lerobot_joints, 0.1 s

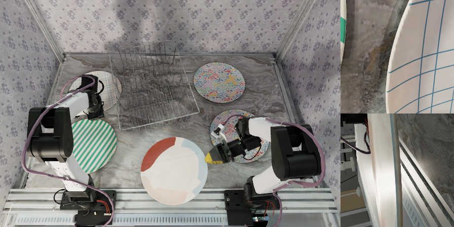R joints 5 88 35 -65 -66 -30, 124 -141 97, -28 89 -37, 10 -35 -93, 3. L joints -1 99 59 -27 -6 -105, 377 323 40, 36 11 -93, 89 26 38, 42. Camera -171 3 931, 51 0 -86, 0 -100 0
{"right_j1.pos": 5.1, "right_j2.pos": 88.0, "right_j3.pos": 35.1, "right_j4.pos": -65.4, "right_j5.pos": -65.9, "right_j6.pos": -29.9, "right_grip.pos": 3, "left_j1.pos": -1.5, "left_j2.pos": 99.4, "left_j3.pos": 58.6, "left_j4.pos": -27.0, "left_j5.pos": -5.7, "left_j6.pos": -105.1, "left_grip.pos": 45}

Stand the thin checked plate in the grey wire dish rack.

{"right_j1.pos": 5.1, "right_j2.pos": 88.0, "right_j3.pos": 35.1, "right_j4.pos": -65.4, "right_j5.pos": -65.9, "right_j6.pos": -29.9, "right_grip.pos": 0, "left_j1.pos": -0.7, "left_j2.pos": 101.8, "left_j3.pos": 57.0, "left_j4.pos": -22.0, "left_j5.pos": -5.2, "left_j6.pos": -104.3, "left_grip.pos": 45}
